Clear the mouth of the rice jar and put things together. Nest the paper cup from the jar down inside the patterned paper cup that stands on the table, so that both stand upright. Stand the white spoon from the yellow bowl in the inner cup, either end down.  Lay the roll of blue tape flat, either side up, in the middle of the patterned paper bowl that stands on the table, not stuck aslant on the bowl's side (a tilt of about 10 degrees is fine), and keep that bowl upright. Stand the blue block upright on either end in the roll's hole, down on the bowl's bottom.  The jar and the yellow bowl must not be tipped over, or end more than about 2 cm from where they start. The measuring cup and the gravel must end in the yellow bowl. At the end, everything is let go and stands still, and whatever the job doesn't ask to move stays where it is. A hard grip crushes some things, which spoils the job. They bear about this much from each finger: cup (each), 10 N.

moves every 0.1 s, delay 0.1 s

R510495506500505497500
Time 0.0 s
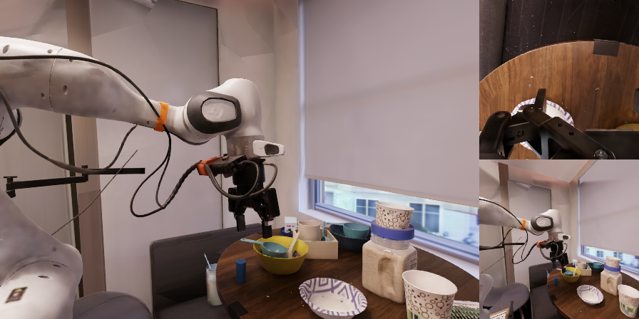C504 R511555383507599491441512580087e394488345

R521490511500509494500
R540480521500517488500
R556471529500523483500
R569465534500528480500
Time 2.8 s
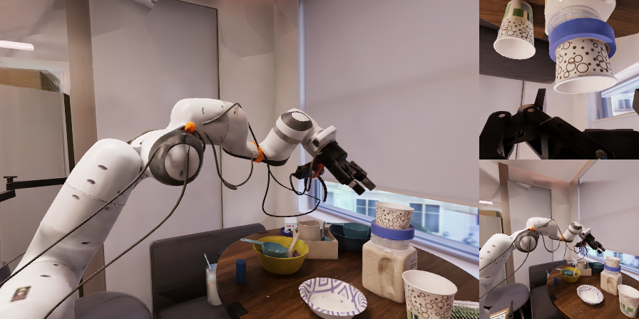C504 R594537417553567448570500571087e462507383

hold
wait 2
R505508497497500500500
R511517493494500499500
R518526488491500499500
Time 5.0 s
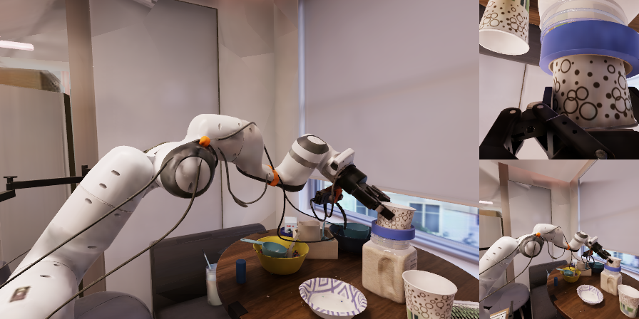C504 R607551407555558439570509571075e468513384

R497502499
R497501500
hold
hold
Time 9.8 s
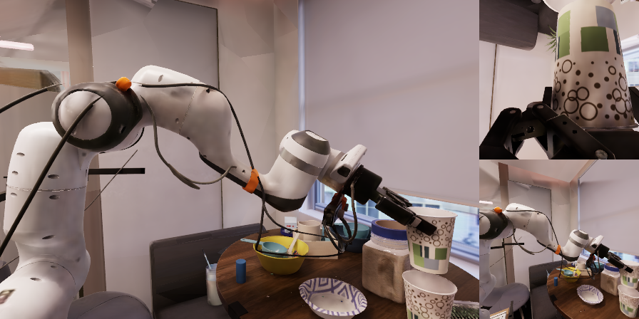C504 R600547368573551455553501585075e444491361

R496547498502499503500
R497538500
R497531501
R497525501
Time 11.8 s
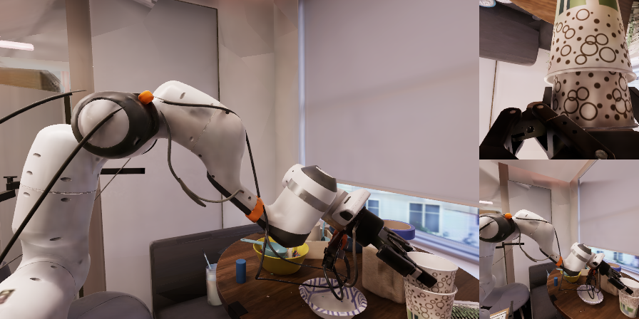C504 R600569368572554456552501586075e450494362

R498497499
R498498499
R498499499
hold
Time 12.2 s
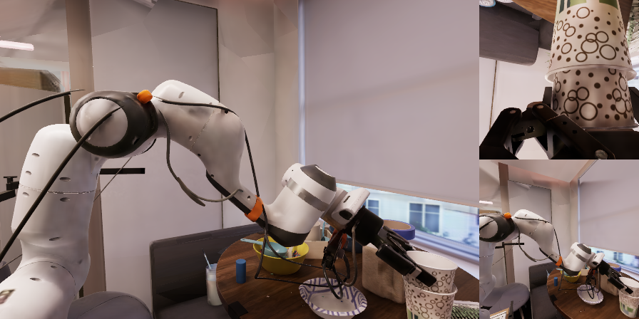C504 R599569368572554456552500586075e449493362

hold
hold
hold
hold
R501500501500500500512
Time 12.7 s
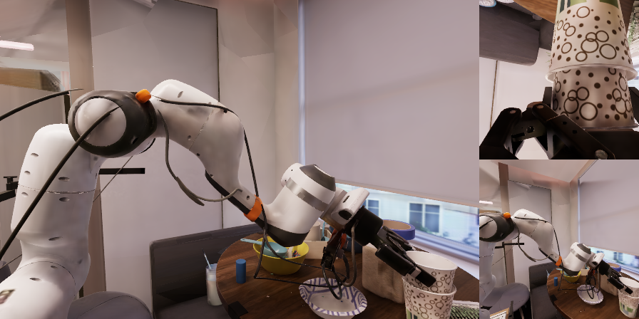C504 R599569368572554456552501586075e449493362

R501500501500500500512
R501500501500500500510
hold
hold
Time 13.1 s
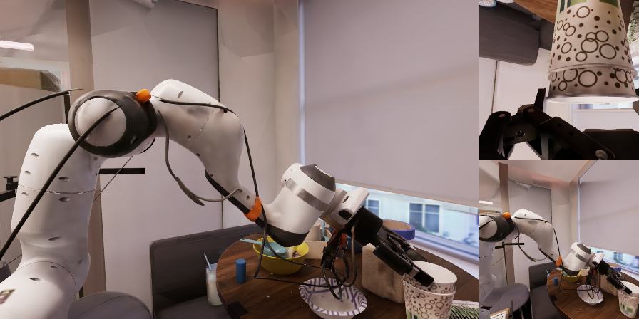C504 R599569368572554456552501586087e449493362

hold
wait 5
R494490504
R487480508
R483466512501498503500
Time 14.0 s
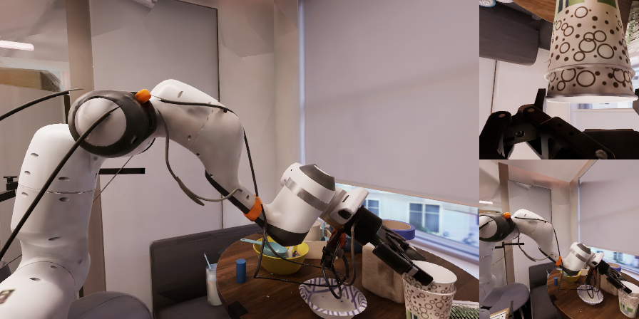C504 R599567369573554457551500586087e448493362

R478458513502496507500
R480455513503492515500
R484464509503491515500
R491465509504488519500
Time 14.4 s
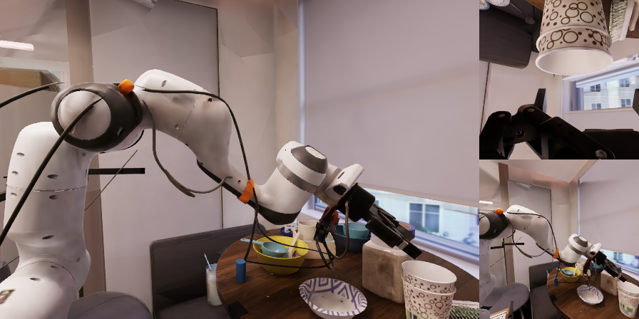C504 R595554374570561464545501589087e442490361

R496476507504490516500
R503479522505485522460
R507481537507481527460
R511487554508478530460
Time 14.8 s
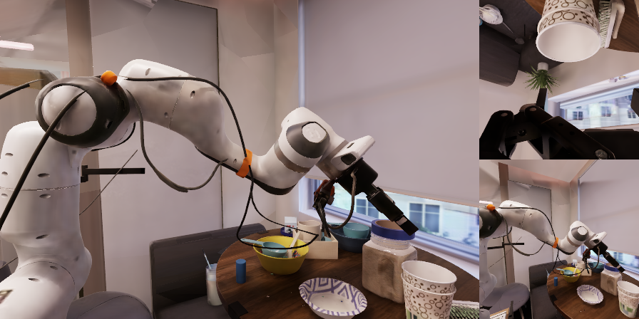C504 R593546377561576476533503594075e441490360

R518492565509477530464
R522501559508480526473
R524507550507483521482
R522510532505489514492
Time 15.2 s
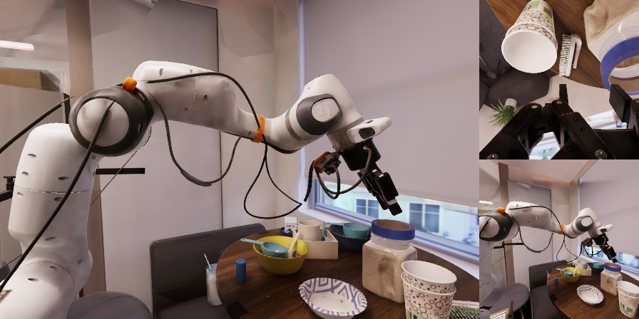C504 R593542393542590492514503599039e450494363

R518509519504493509500
R512506511503496505500
R506503509503497504500
R502501508502497504500
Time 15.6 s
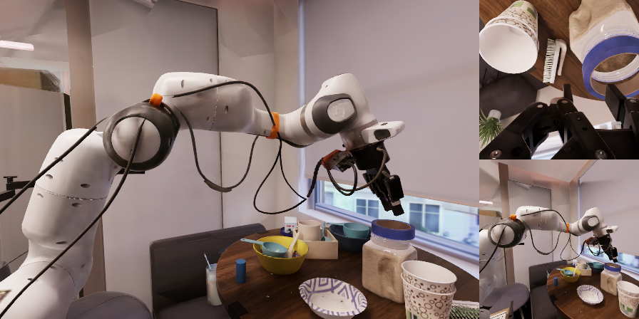C504 R598544396538592495510502599039e458499365

R501501508502497504500
R502501507502498502500
R503502505
R502503502
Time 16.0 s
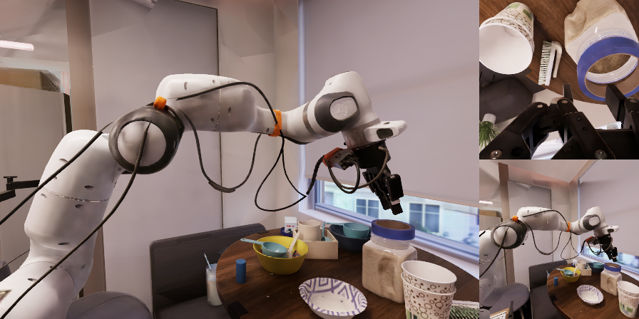C504 R598544398536593497508500600039e460500365

hold
hold
R499499499
R498498499
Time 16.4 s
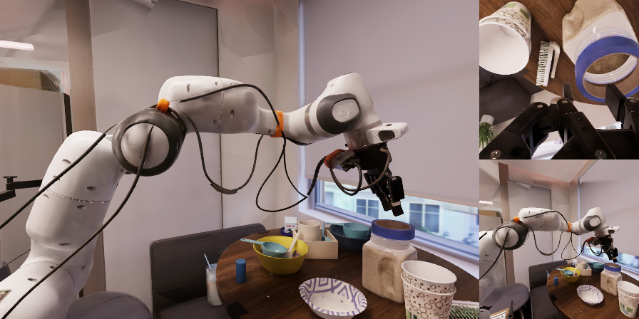C504 R598544398536593497508500600039e460501366

R498499499
R498499499
R498499499
R498500499
R498499499
R498500499
R498500499
R498500499
R498500499
R498500499
R498500499
R498501499
R498501499
R498502499
R499501500
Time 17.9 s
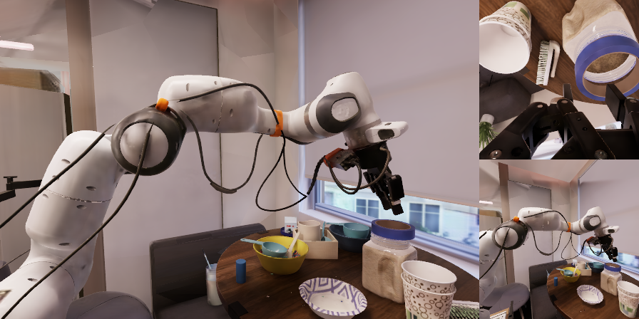C504 R598544398536593497508500600039e460500366

hold
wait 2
R503506499
R506513498
R509520498
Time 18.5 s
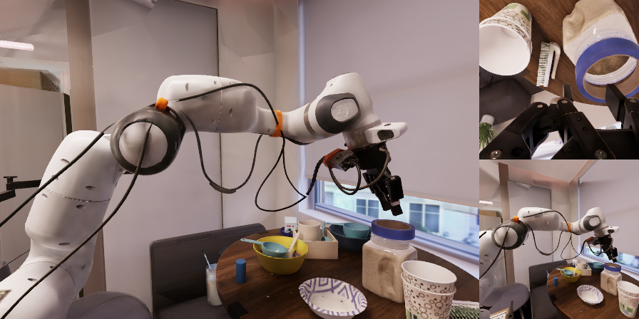C504 R597545398535594497508500600039e460500365

R513525498
R516527499
R518527501
R517524502
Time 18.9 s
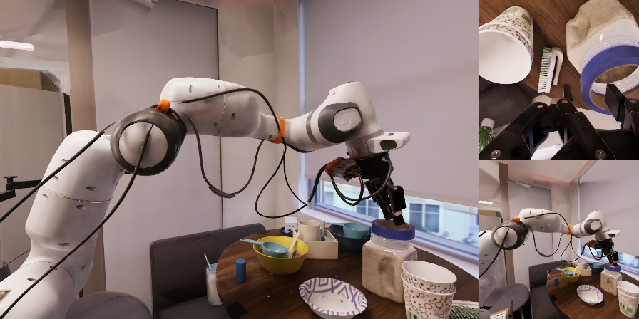C504 R599552397534594497508501600039e461501365

R516520502
R514513502
R512507502
R511503502
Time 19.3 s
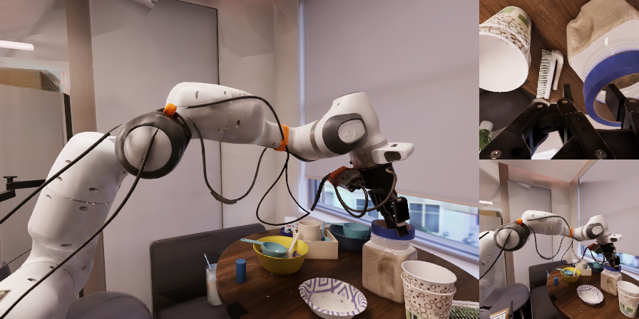C504 R600557397534594497508500600039e462502365

R510502503
R510502503
R509502502
R507502502500500499460
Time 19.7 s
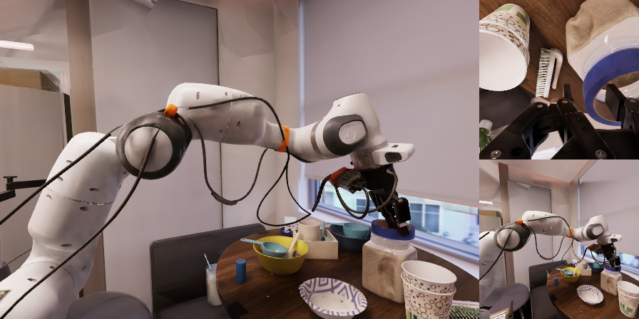C504 R601557397535594497508500600039e463502365

R506500501500500500460
R504498501500500500463
R503497500500500500472
R501498500500500500482
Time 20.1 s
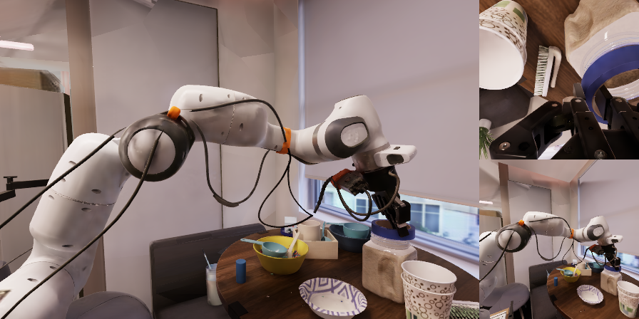C504 R603557397536593498508499600012e464503366

R500499500499500501488
R499499500499500501488
R498499500499500501488
R498499500
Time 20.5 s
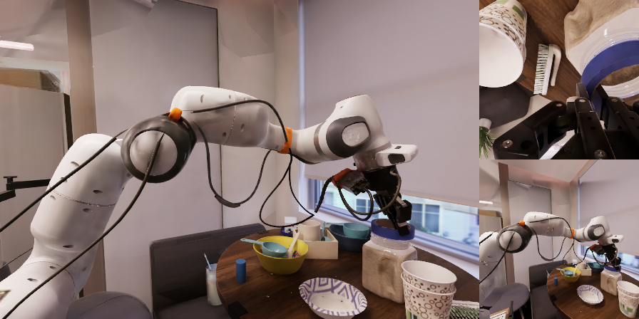C504 R603557397536593498508500600012e464503366

R498500500
hold
hold
R498488499
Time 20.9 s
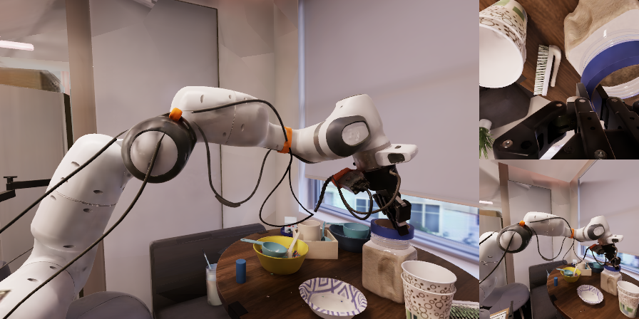C504 R603557398535594498508500600012e464503366

R497476498
R484472493
R471474488
R448485480
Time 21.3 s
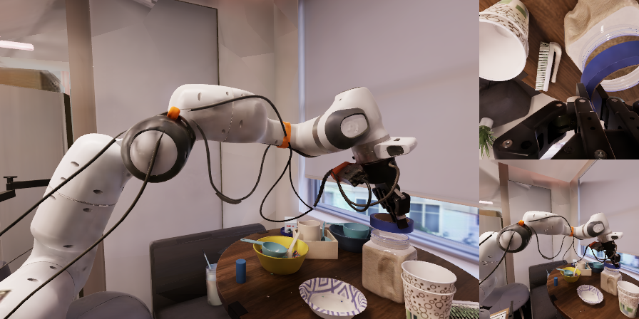C504 R602551397536593497508500600012e461501365

R427496472
R412512467500500500490
R404523465
R403539466
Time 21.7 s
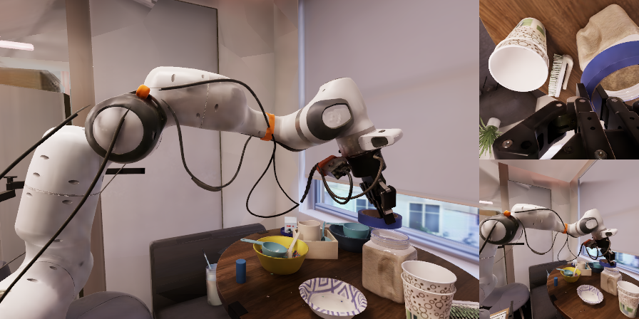C504 R586550390535594495509502600012e447493362

R404550468
R412557472
R420559475
R434550480503500498490
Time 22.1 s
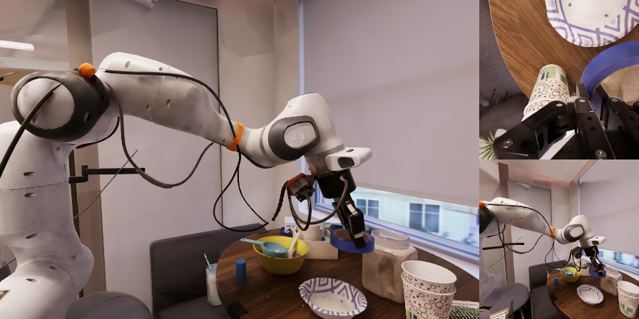C504 R565563382534594494509503600012e429486358

R447541484503500498490
R463524490503500498490
R475512494502500498490
R484505497502500497490
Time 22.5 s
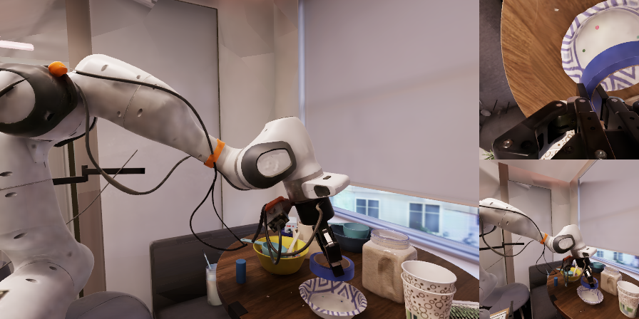C504 R555573378533594495509502600012e420485356

R488502498502500497490
R490502498502500498490
R490503498
R491503498
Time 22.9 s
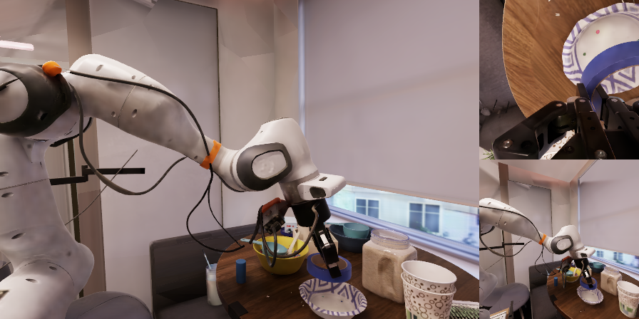C504 R554573378535594496509501600012e418485356

R492502499
R495501500
R498500501
hold
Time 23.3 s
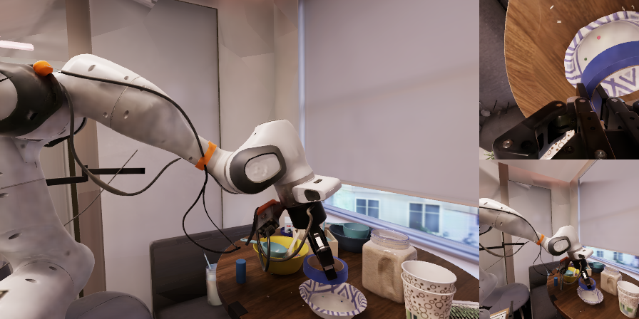C504 R551573377535593497509500600012e416485355

R502500501
R502501501
R502501501
R502501500
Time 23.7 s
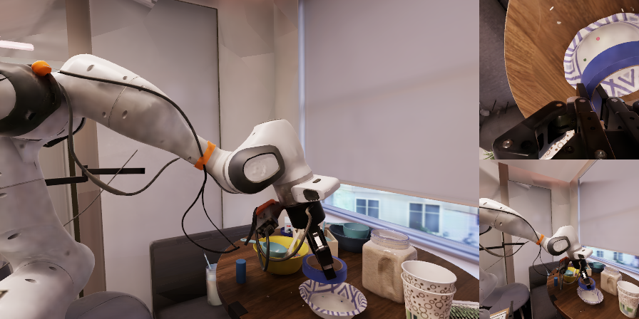C504 R551573378535593497509500600012e415485355

R502501500
R502501500
R502501500
R502501501
R502501501
R502501501
R502500501
R502499500
R502499500
R502498500
R502499500
R502499500
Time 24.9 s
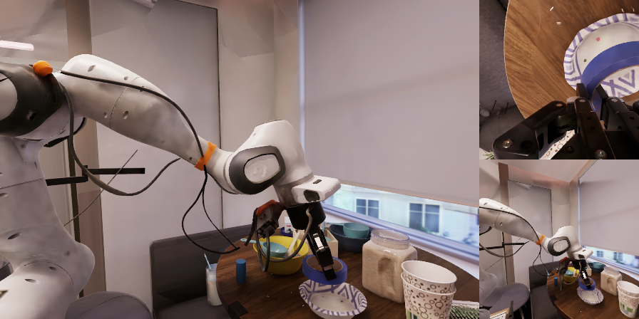C504 R552573378535593497509500600012e416485355

hold
hold
hold
hold
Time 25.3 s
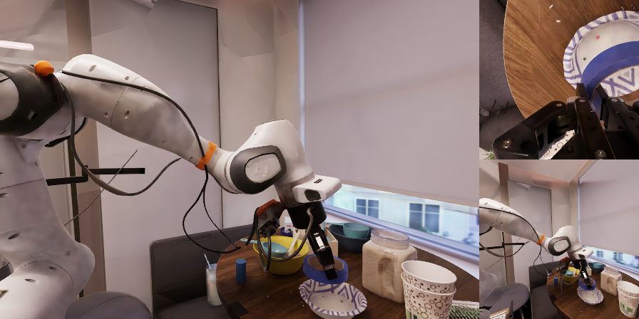C504 R552573378535593497509500600012e417485356

hold
R505513503
R510524505
R514532507
R512530506
R508527504
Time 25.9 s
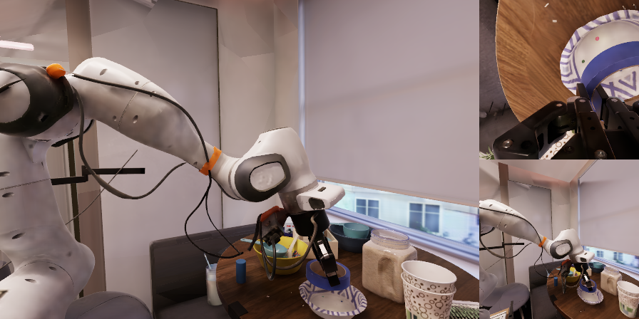C504 R555580379535594498508499600012e421485356

R505521501
R502517500
R500515499
R498513498
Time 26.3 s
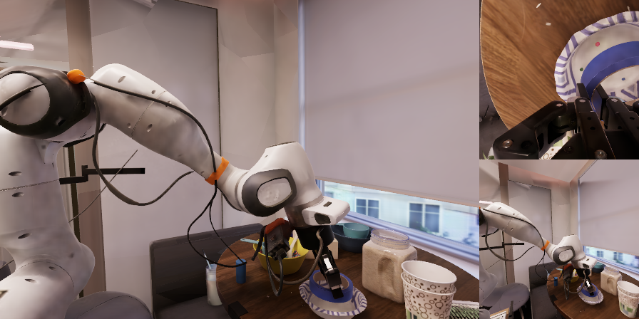C504 R557586380534594498508499600012e426486357

R497512498
R496512498
R495512498
R495512498
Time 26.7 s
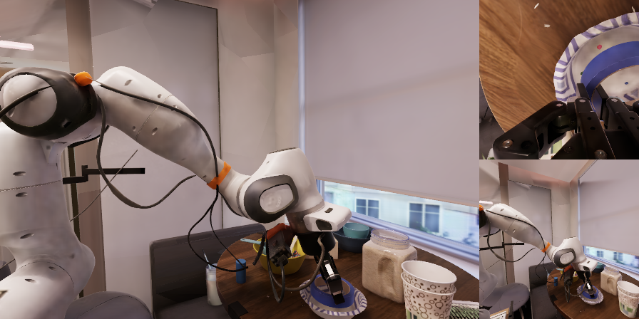C504 R557589380534594498508499600012e428486357

R495509497
R495506497
R495504498
R495502498
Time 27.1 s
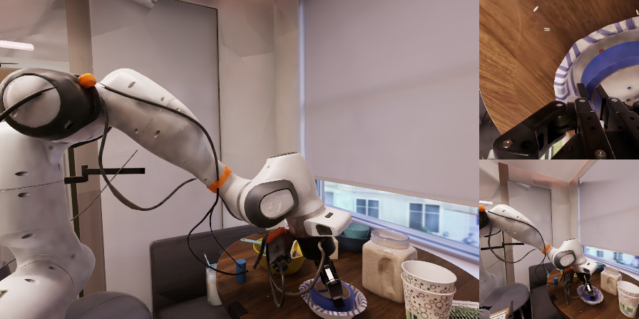C504 R557591380534594498508499600012e429486357

R495502498
R494502498
R495501499
R496499499
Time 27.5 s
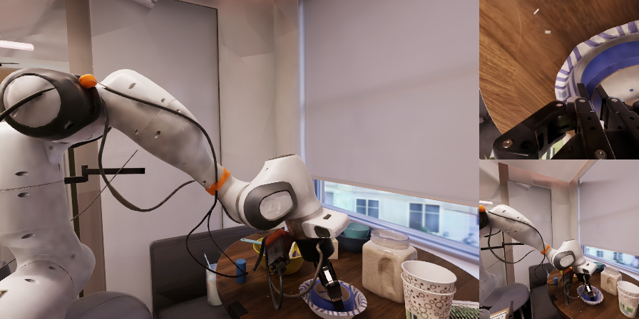C504 R557592380535594497509500600012e429486357

R497497499
R498496499
R498496499
R498498499
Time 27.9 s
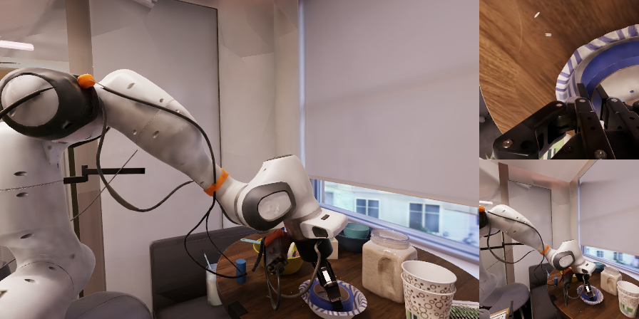C504 R556592380536593497509500600012e428486357

hold
hold
hold
hold
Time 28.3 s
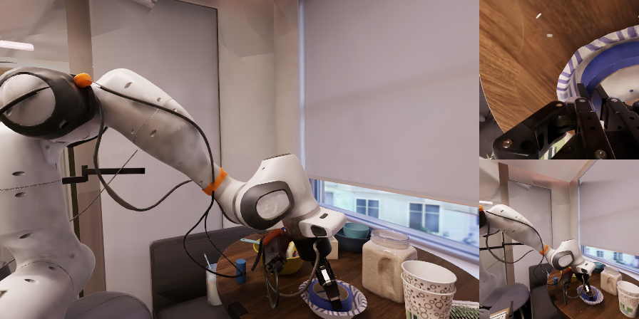C504 R556591380536593497509500600012e427486357

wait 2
R501501500500500500514
R501501500500500500509
R501501500500500500509
hold
